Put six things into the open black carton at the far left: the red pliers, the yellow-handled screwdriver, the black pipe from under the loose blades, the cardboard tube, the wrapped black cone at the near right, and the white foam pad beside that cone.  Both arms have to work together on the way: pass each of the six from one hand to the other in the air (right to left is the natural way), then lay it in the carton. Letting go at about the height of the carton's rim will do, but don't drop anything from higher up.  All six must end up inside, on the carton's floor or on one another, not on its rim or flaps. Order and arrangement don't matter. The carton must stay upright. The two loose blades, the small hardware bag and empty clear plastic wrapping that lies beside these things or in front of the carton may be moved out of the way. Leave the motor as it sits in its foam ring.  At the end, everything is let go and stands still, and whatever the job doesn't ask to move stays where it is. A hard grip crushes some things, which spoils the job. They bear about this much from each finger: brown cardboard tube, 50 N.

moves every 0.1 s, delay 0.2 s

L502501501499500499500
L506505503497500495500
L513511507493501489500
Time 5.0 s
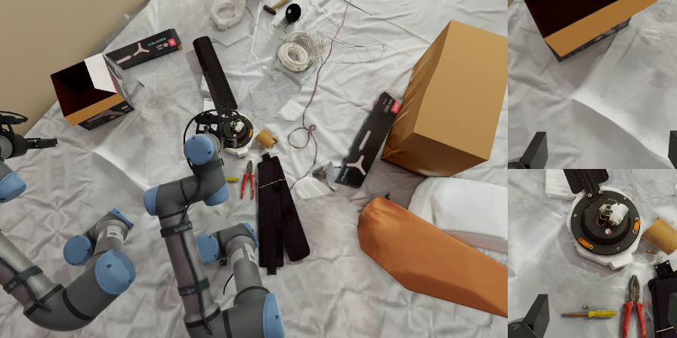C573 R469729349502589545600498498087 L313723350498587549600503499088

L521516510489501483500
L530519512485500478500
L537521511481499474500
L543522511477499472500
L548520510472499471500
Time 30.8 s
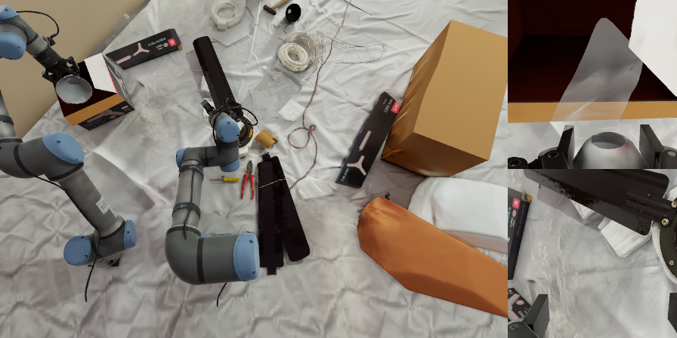C573 R458759396470572562556566450087 L308752428521596481585492552051

R508506502496505502500 L485499510504500503490
R508506502496505502500 L486499510504501503490
R508506503496505501500 L485501510505501504490
R509507502496505501500 L485500510505501504490
R506504502497503501500 L490499506503500502490
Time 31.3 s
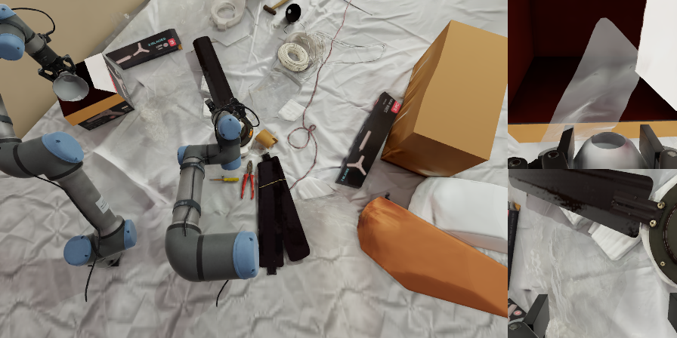C573 R461761397473575560550565443087 L302752432516598486586493550051

R505504501498503501500 L491498506503501502490
R506504501498503501500 L489499507503501503490
R508506502496505501500 L485501510504501504490
R509506502496505502500 L485500510504500503490
R508506502496505502500 L485501510504501503490
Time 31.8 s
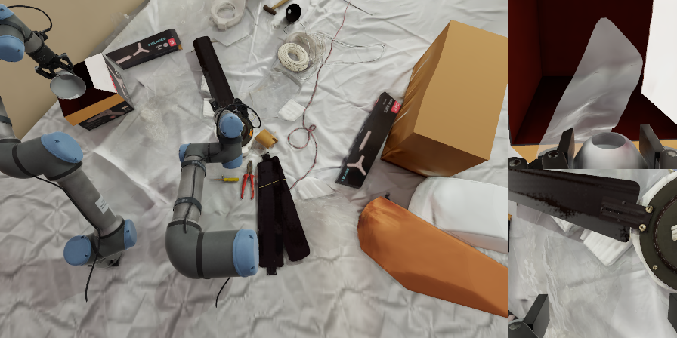C573 R464763398475577559546563437087 L297752436511599491587494549051

R509506501496505502500 L485502510504501503490
R508506501496505501500 L485502510504501504490
R506504501498504501500 L490502506503500502490
R506505501498504501500 L490501506502501502490
R508506501497505501500 L488500507503501502490
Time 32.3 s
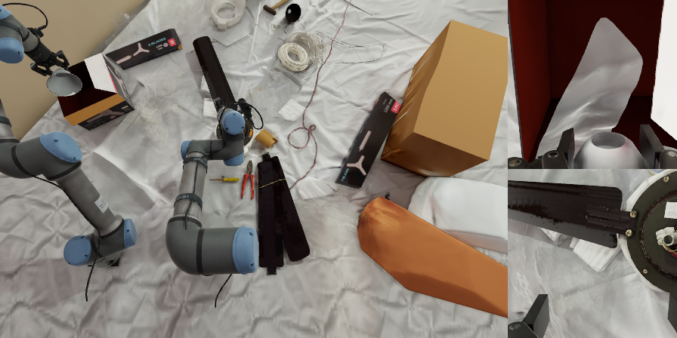C573 R468766398477580556539560430087 L292753441506600498588496547051

R511508501495506501500 L485498511504501504490
R511507501495506502500 L485501510504500504490
R511507502495506502500 L485500510504501504490
R509506501496506502500 L487501509504501503490
R510507501496507501500 L488500508504501502490
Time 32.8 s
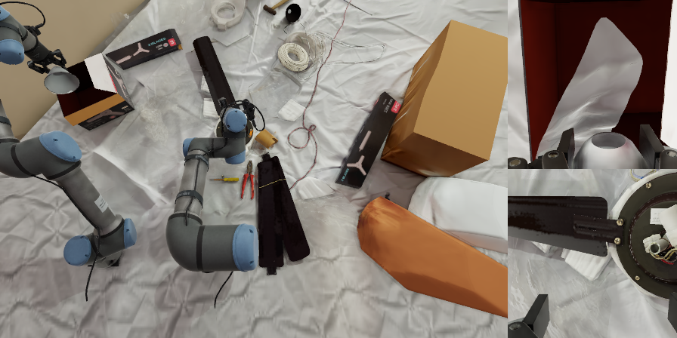C573 R472768399480583553532556424087 L286754445502600502589497546051

R512509500495508502500 L489501507503500502490
R514510501494508502500 L488499507503500502490
R515510501494508502500 L489500507503501503490
R510507500496506501500 L491500505502501502490
R510507500496507501500 L495500502
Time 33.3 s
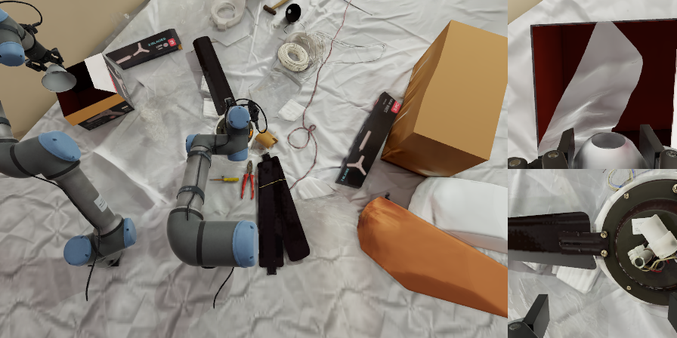C573 R477772399483586548521551417087 L282754448498600508589498545051

R511507499496507502500 L497497500
R515509500494509502500 L498499500
R515509499494509502500
R510507500496506501500
R510507499496506501500
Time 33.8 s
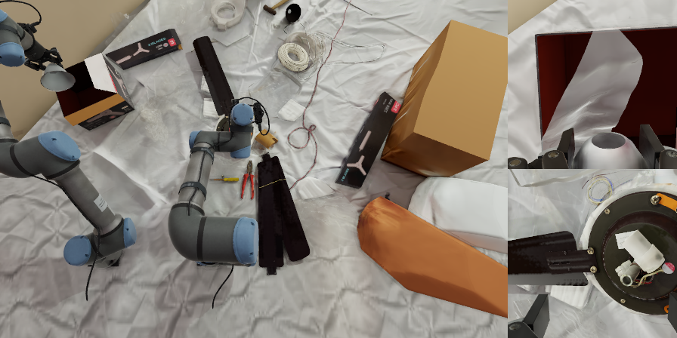C573 R483775399486589544510545411087 L280754449497600509590499544051

R511508499496507501500
R515509498494509502500
R515509498495509502500
R511507499496506501500
R510507498496507501500
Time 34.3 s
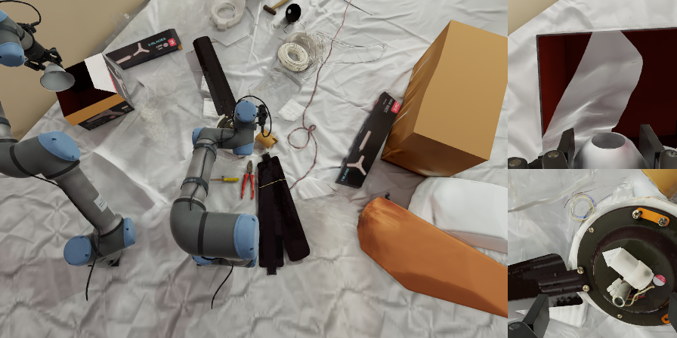C573 R488779399489592539499539408087 L280754449497600509590499544051

R511507498496507501500
R514509497495509501500
R514509497495509501500
R511507498496507501500
R511506498496507501500
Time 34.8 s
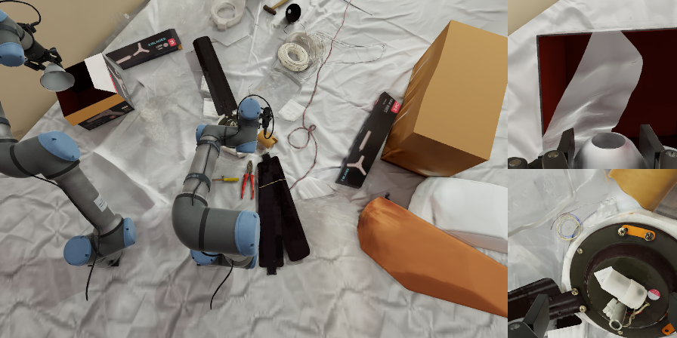C573 R493782398492594534487532406087 L280754449497600509590499544051

R512507497496507501500
R514509496495509501500
R514509496495509501500
R510507497496507501500
R510506497496507501500
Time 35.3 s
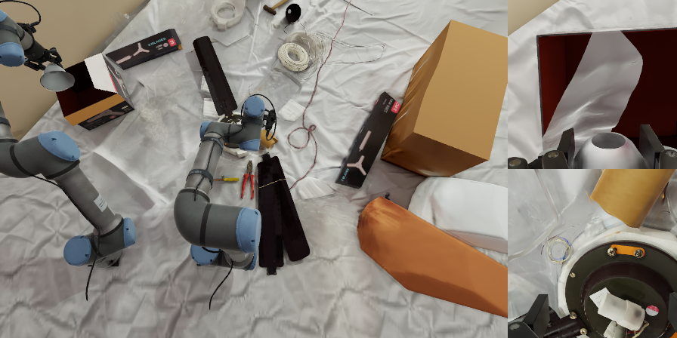C573 R499785397494596528475526407087 L280754449497600509590499544051

R511507496495507501500
R514508495495509500500
R515508495495509500500
R511506496496507500500
R510506496496507501500
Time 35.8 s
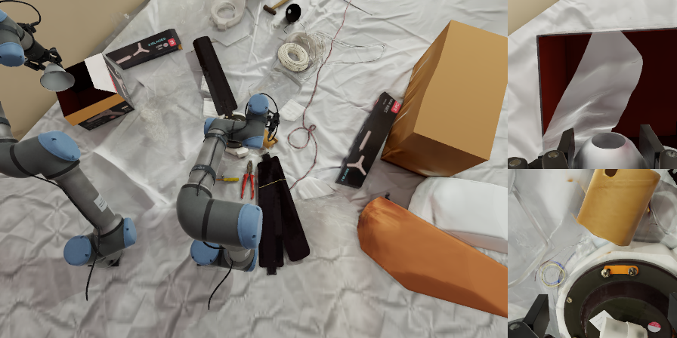C573 R504788395496598522463519409087 L280754449497600509590499544051

R511507495496507501500
R514508494495509501500
R514508494495509500500
R510506496496507500500
R509506496497506500500
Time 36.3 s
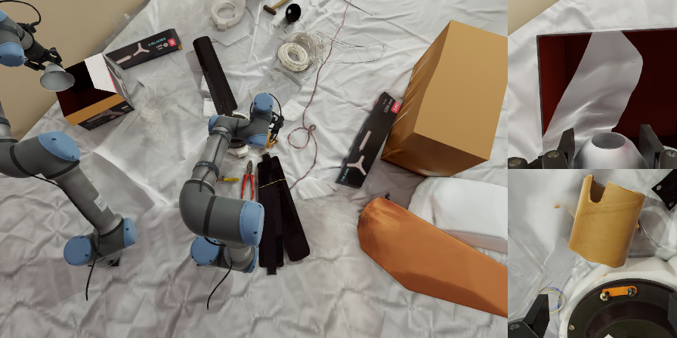C573 R510791393497599515452512413087 L280754449497600509590499544051

R509506496496506500500
R511506494496507500500
R510505495496507500500
R509505495497506500500
R507505496497505500500
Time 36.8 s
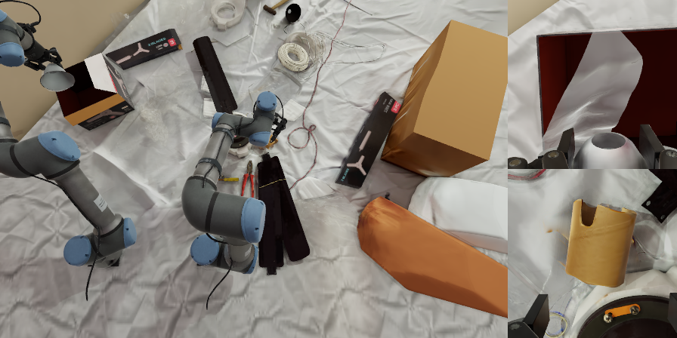C573 R514794391499600510443507418087 L280754449497600509590499544051

R506504497498504500500
R505503497498504500500
R505503497498503500500
R505503497498503500500
R505503497498503500500
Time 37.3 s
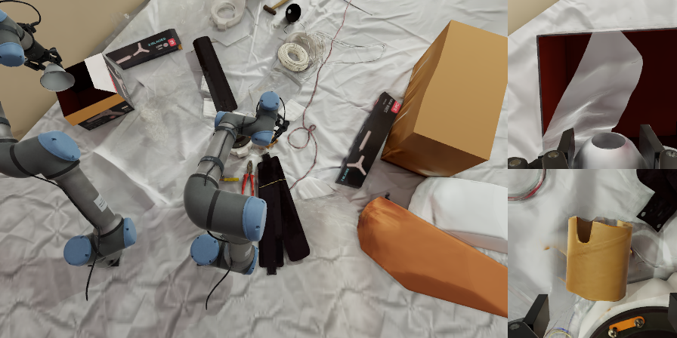C573 R517796389499600506437504422087 L280754449497600509590499544051

R505502497498503500500
R504502497499503500500
R504502498499503500500
R503502498
R503502498498502500500
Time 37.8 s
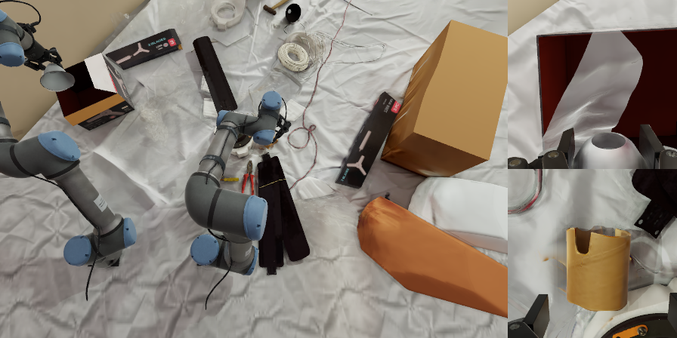C573 R519796388499600504434502425087 L280754449497600509590499544051

R503502498
R503502499499502500500
R503501499
R502501499499502500500
R502502498
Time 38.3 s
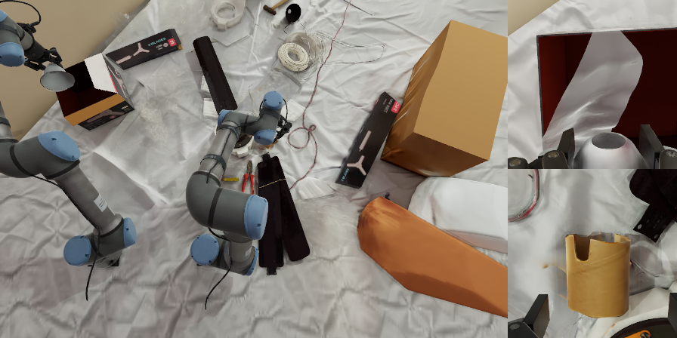C573 R520797387499600502432501427087 L280754449497600509590499544051

R502502498499502500500
R503502498499502500500
R503502498
R503502498499502500500
R502502498
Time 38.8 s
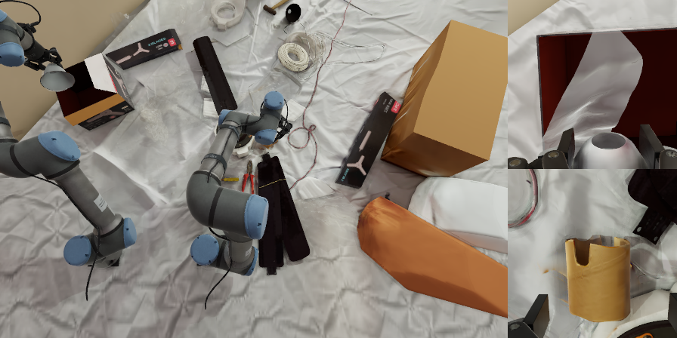C573 R521798387499600501430500428087 L280754449497600509590499544051

R502501499
hold
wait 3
R501507499 L500503501
R501513500499499500500 L500506501
R502517500 L500509502
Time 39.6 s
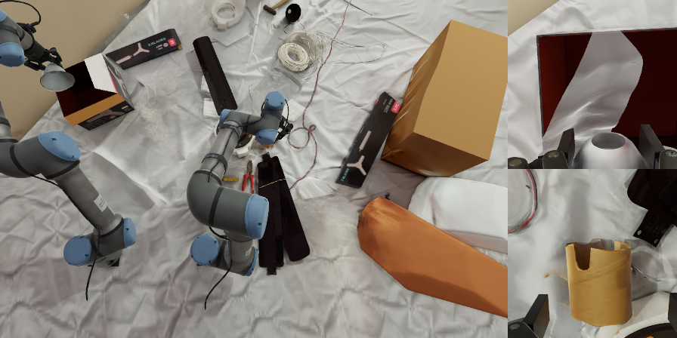C573 R522798386499600501429500429087 L280754449497600509590499544051

R502516500500498500500 L501510501
R502516500 L501509501
R502517500500498500500 L501510501
R502517500 L501507502
R502516500 L501507501
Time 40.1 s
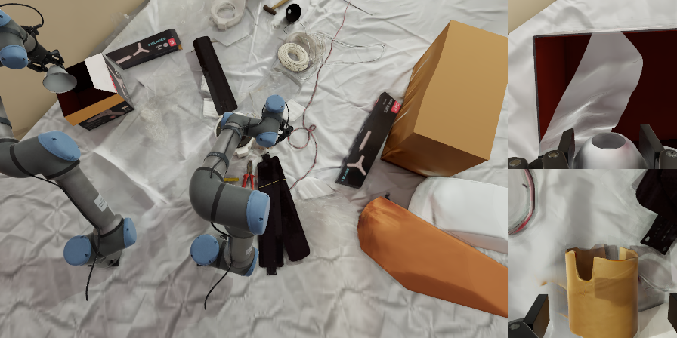C573 R523805387499600500431500428087 L280758450497600509590499544051

R501516500 L502511502
R501516500 L502514502
R500517499 L502514503
R500517499 L501516502
R500514499 L501513502
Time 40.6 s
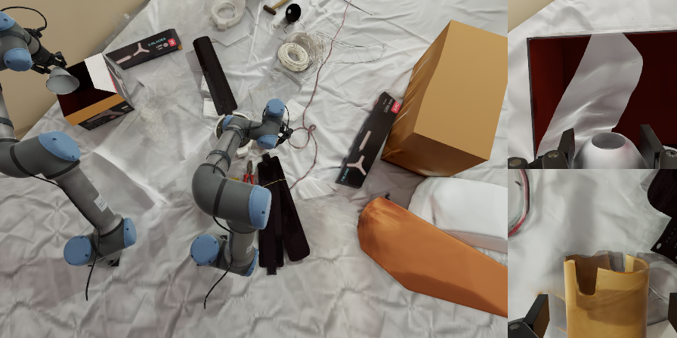C573 R523812387499600500431500427087 L280763451497600509590499544051

R500514500 L501513502
R500514500 L501514502
R500517500 L502517503
R500517500 L502517503
R500514499 L502514502
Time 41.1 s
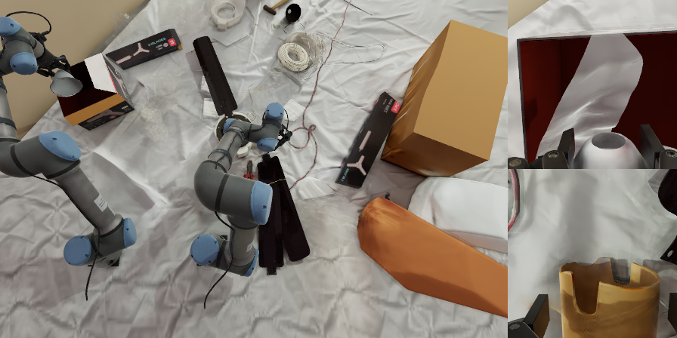C573 R523819387499600500431500427087 L279769452497600509590499544051

R500509499 L501514502
R500505499 L501514502
R500504500 L501517503
R500504500 L501517502
R500504500 L502513502
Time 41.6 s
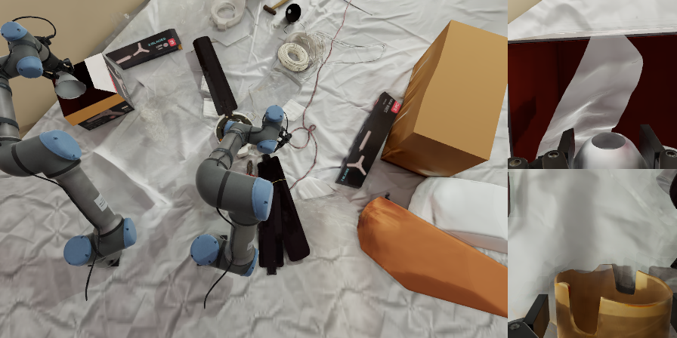C573 R524824387499600500431500427087 L279775453497600509590499544051

R500502500 L502513502
L502514503
L501517503
L501517502
L501513501
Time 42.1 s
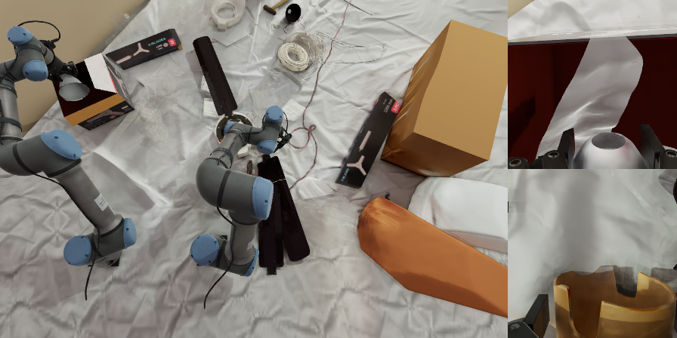C573 R524825387499600500431500427087 L280782454497600509590499544051

R499500500500499500460 L502507501500500500537
R499500500500499500460 L502502500500500500537
R500500499500499500460 L502501500500500500537
R500500500500500500460 L501501500500500500527
R500500500500500500460 L501500500500500500514
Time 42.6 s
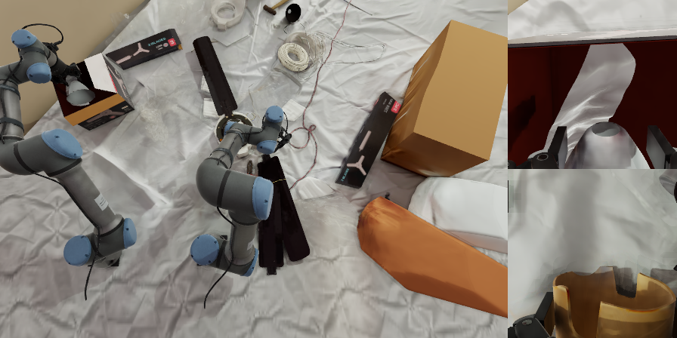C573 R524825387499600500432500427078 L280786455497600509590499544068

R500500500500500500460
hold
hold
hold
hold
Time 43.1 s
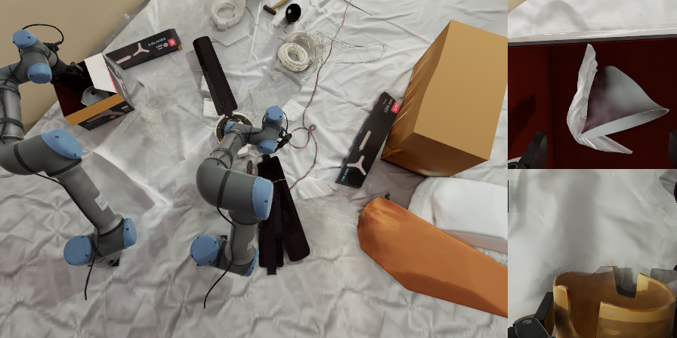C573 R524825387499600500432500427078 L280786455497600509590499544088

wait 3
R500477500 L500477496
R500454500 L500456493
R493439501 L500438491502501497500
R487443501 L499439491503502493500
R470451502501496503490 L510446485503503490500
R459457503502491506490 L520453481503503490500
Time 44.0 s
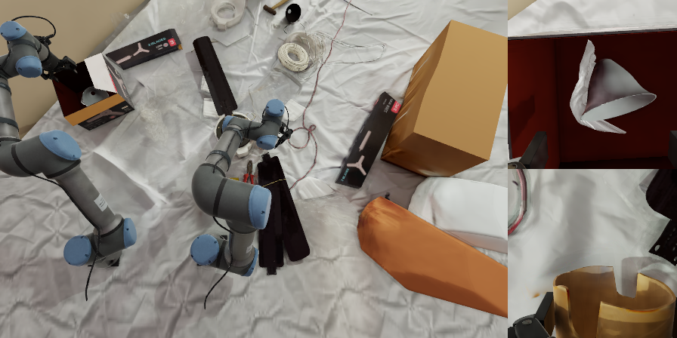C573 R522810386499600500432499427078 L280771452500600510590496544088

R449462503503487509490 L532461474503503490500
R448463502503487509490 L537464472503502490500
R447463502503488509490 L541467470503502490500
R447463502503488509490 L541467470503502490500
R447463503503488509490 L541467470503503490500
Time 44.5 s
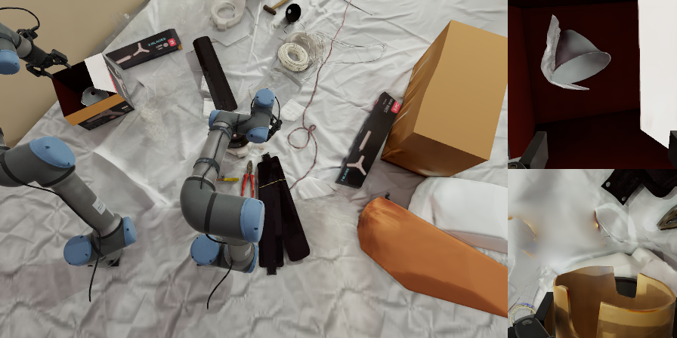C573 R502791387488599502444495417078 L292751442516598514590480539088

R447464502502487509490 L541467470503503490500
R447463502502487509490 L541467470503503491500
R447463502503487509490 L542467470503503490500
R447463502503488509490 L542467471503503490500
R447464502503488509490 L542467471503503490500
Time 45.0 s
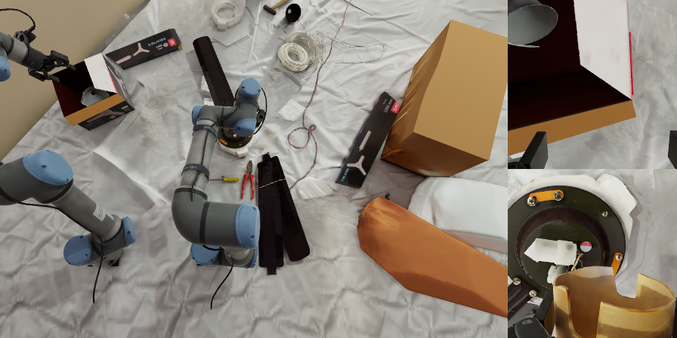C573 R478775388474596501463491408078 L311736427532593517587464534088

R447463502502488510490 L541467470503503491500
R447463501503487510490 L542467470503503490500
R447463501503487509490 L542467470503503490500
R447464501503487509490 L542468470503503490500
R447463502502488509490 L542467470503503490500
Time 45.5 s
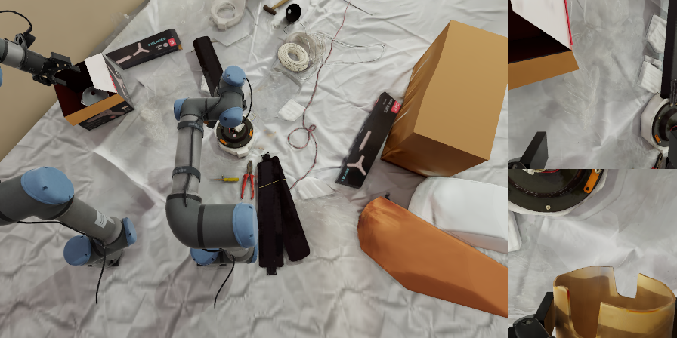C573 R454759388459591498483491402078 L331721413547586519581449528088

R448464501502488509490 L542468471502503490500
R447464501502488509490 L542467471502503490500
R447465501502487509490 L542468470503502490500
R447464502502487509490 L542467470503502490500
R447465502503487509490 L542467470503503490500
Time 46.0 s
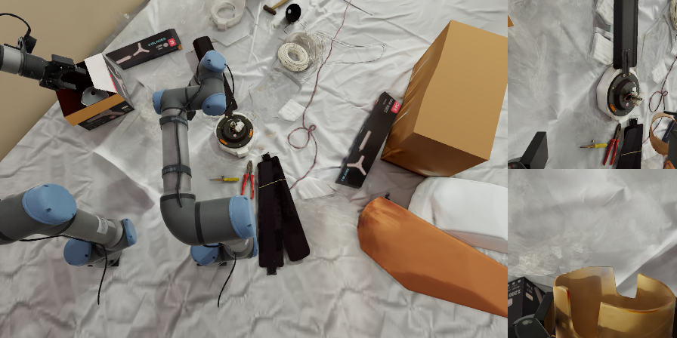C573 R429742389448585492504494400078 L350706399561577519573436523088

R447465501503488509490 L541467470503503490500
R447465501502488510490 L541467470503503490500
R467478501501492506490 L526479481502502494500
R486491501501496503490 L511491493
hold
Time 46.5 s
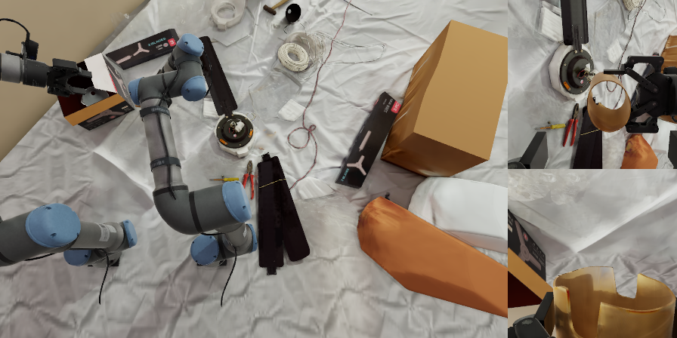C573 R406726390438577484524499403078 L369692386573565519563424517088

hold
hold
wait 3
R480484500
R436450496500500499490
R398420487
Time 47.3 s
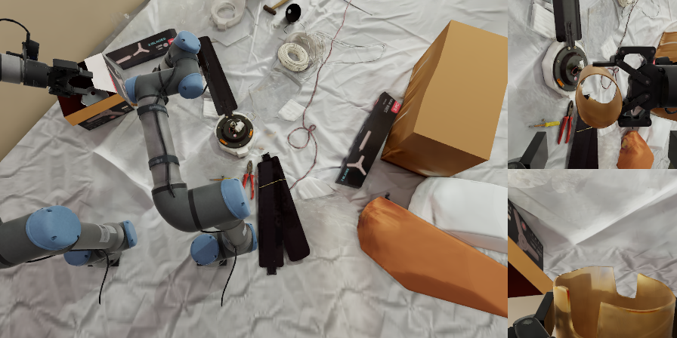C573 R403724390437576483526500403078 L370691385574564519562423516088

R406428482
R451463487
R488492496
R501502501
hold
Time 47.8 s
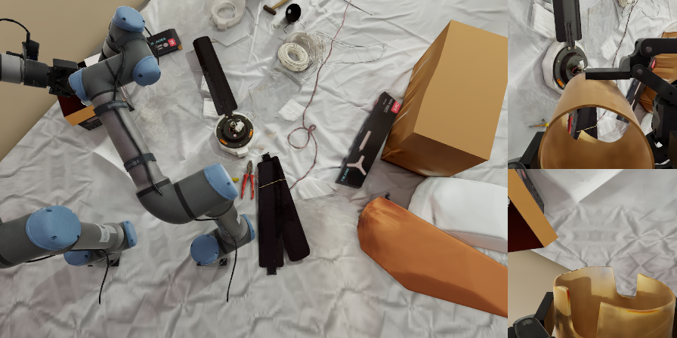C573 R372699385438577483526500404078 L370691385574564519562423516088

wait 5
L500500500500500500460
L500500500500500500460
L500500500500500500460
R498500499 L501499500500500499460
R498499498 L501500500500500500460
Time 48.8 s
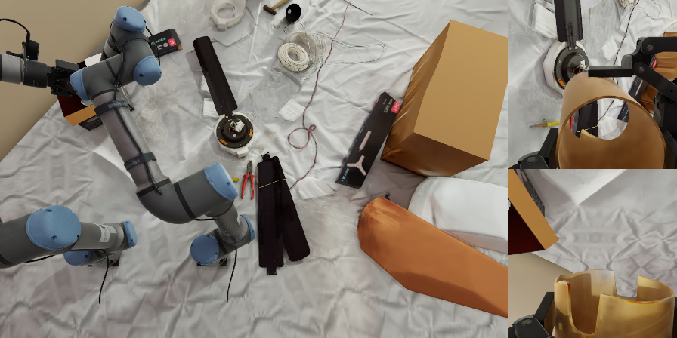C573 R373700386438577484526500403078 L370691385574565519563424516069

R498499498 L501500500500500500460
R498499498 L501500500500500500460
R498499498
R498499498
R498499498
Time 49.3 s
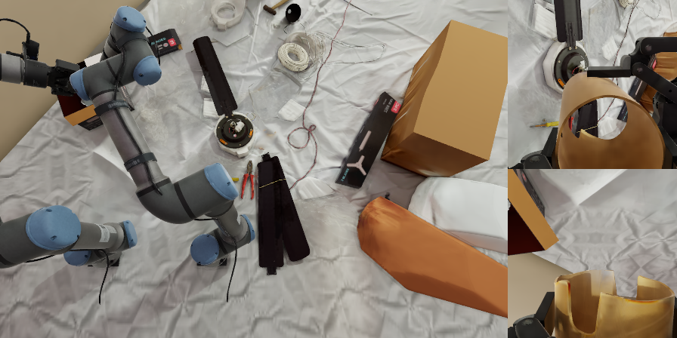C573 R373700386438577484526500403077 L370691385574565519563424516068

R498499498
R498499498
R498499498
R498499498
R498499498
R498499498
R498499498
R498499498
R498499498
R498499499499500501514
R498498499499500501510
R499498499499500501510
R500498499500500500506
R505493501
R510487502
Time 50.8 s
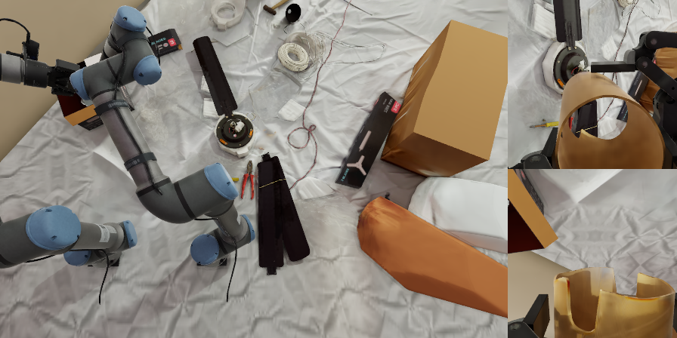C573 R373700386438576483526500403087 L370691385574564519562424516068

R520475506
R527467507
R532460509500500500460
R532460509500500500460
R520475506500500500460
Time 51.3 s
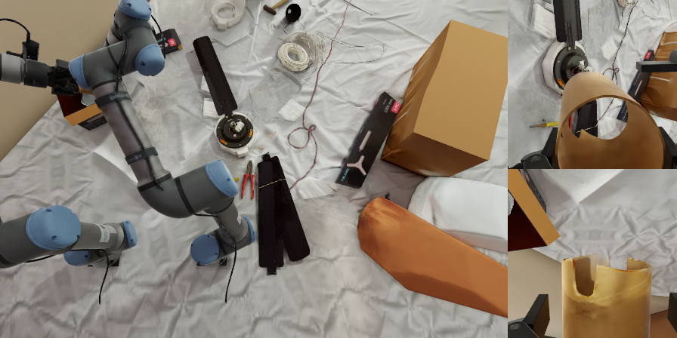C573 R381690387438577483526500403086 L370691385574564519562424516068

R508491503500500501476
R499501499500500500493
hold
hold
hold
